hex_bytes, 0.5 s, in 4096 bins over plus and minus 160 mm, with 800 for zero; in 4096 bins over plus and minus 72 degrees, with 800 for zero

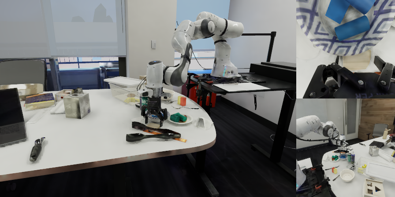R 29 468 954, -2 100 -7, 87 -2 -49, 88. Camera 476, 0 31 95, 100 0 0

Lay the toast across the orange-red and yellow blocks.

7FF80A7FB7FE801806001
